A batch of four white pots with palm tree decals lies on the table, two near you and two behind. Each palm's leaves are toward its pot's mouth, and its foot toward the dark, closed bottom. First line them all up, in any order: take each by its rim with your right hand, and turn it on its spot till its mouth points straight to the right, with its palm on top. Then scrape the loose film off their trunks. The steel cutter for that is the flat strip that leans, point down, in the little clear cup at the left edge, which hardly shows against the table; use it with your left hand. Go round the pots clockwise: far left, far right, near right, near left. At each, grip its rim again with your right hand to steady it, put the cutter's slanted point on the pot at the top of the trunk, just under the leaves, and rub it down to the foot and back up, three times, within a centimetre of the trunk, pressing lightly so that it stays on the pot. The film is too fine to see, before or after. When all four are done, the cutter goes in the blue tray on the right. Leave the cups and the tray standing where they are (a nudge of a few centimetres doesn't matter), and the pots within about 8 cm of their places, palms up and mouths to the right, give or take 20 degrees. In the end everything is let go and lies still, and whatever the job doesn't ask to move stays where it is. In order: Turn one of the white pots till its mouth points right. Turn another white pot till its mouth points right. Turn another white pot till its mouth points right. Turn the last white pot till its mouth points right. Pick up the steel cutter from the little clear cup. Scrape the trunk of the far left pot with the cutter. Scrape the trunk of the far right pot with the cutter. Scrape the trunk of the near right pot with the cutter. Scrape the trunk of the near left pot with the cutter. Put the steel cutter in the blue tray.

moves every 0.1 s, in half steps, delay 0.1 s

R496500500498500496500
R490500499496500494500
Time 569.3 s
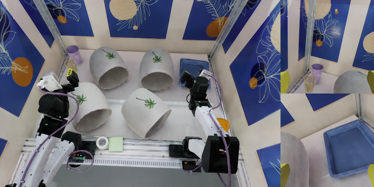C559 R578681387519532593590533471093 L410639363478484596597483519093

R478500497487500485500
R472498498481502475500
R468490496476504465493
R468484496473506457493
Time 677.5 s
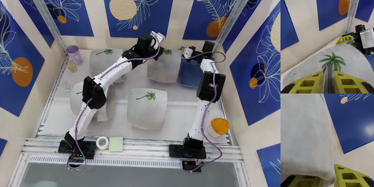C559 R564688447420521557525426562010 L533660425566534566571498430010

L486468503508496496490
R508500496500500500540 L486456501510496495490
R514498491500500500540 L488446495510496493490
R520492491500500500540 L488438495510496493490
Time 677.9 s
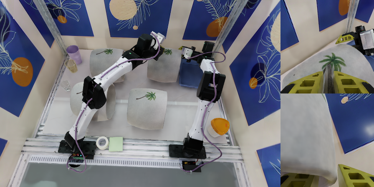C559 R563691446420522556524427564050 L533660425567534567571498430010

R524480493502500500517 L486432495512496493490
R524474495504500502510 L486426493512496491490
R526470495 L486422493514496491490
R530466492 L486416493513496489490
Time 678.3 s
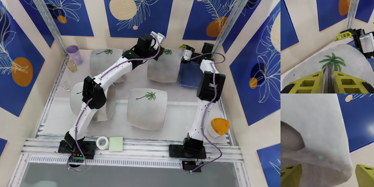C559 R564691446420523556524427564063 L533660425567534567571498430010

R531466490 L484410493515496489490
R525466491506498502500 L482408493515496489490
R518464491506498502500 L484408493515496489490
R514462493506496504500 L484408493515496489490
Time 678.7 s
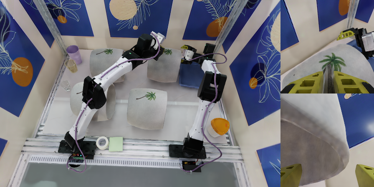C559 R566692445421524557524427564063 L533660425567534567571498430010

R512462493506496504500 L484408493515496489490
R510460493506496504500 L484408493515496489490
R512460495506496504500 L484410493515496489490
R512462497508498502500 L484412493513496489490
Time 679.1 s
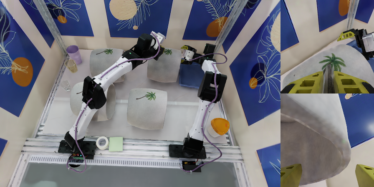C559 R567692444420523556524428565063 L533658425567532567571498430010

R510462499508498500500 L486428495512496491490
R504470500506500500500 L490456499508498496490
R498476500 L496494502
R496486500 L502522508
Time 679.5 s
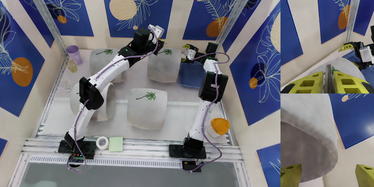C559 R568688444420521556524426563063 L531645423568524570572499430010

R496496502 L504530506
R498504502 L506530506
R498506502 L506528506
R500506502 L504528506
R500506502 L504528506
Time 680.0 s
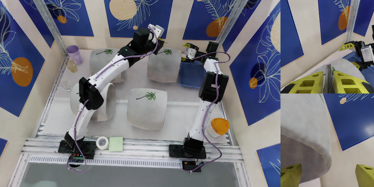C559 R568687444420521556524426563063 L531645423568524570572499430010

R500504502 L506528506
R500504502 L506526506
R502506502 L504524504
R502504502 L504516502
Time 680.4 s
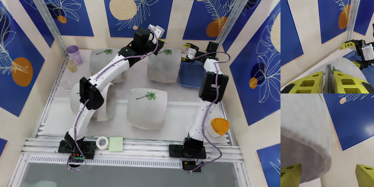C559 R568687444420521556525426563063 L532648424567526569572499430010

R500504502 L500504500
R500506502
R502506502
R502506502
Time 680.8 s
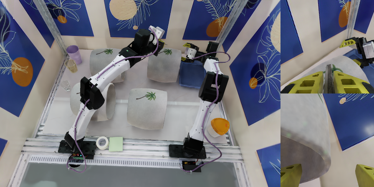C559 R568686444420521556525426562063 L532648424567526569572499430010

R500506502
R500506502
R512504497
R522500493
R539496480 L502486496
R556492469 L502470496
R547492441490498501500 L490456473498502502490
R527486416486498501500 L477454449496504504490
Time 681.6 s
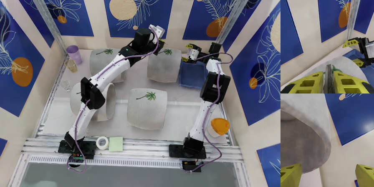C559 R576688442422523558526427563063 L532645424567525569572499430010

R502480404482496501500 L468462434492506508490
R484482395482494501500 L459450412494508506490
R476492397480496501500 L456430396500510502490
R474510397476496503500 L455430388500512500490
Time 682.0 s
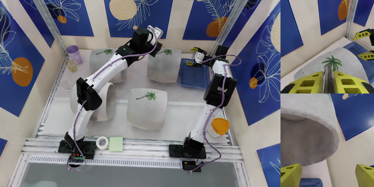C559 R576685429422527557525431568063 L526647416566535567571500430010

R476516401474500503500 L456436390502512498490
R480516405474502502500 L456450396502512498490
R478514405474502500500 L456466398500512498490
R484510431480502499500 L474466423502510496490
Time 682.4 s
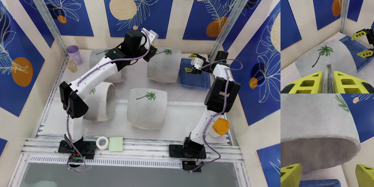C559 R573686415422532554526438574063 L518643402567538564569500428010

R478512433480500499500 L475466421504512494490
R474520429476500499500 L471468416504512494490
R465524416472502502500 L460476400502514496490
R470516434478500501500 L471460420506512492490
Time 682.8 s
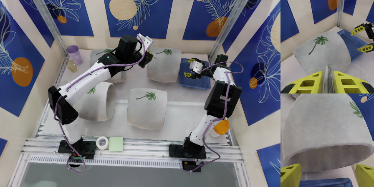C559 R570687406423537552526444578063 L513644392567542561567500426010

R468514434478500501500 L469458420508512492490
R464516434476500499500 L467470416506514492490
R453526419472498502500 L460486404502514496490
R458520434476498501500 L472478424504512494490
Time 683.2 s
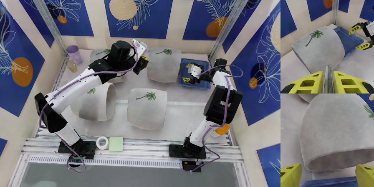C559 R565688396424542550526449582063 L507642380570541559564501423010

R458518434474498502500 L471476422504512492490
R458522430472500502500 L465488418502512494490
R449526419468500504500 L458500404500514496490
R460520434472500504500 L470490424502512494490
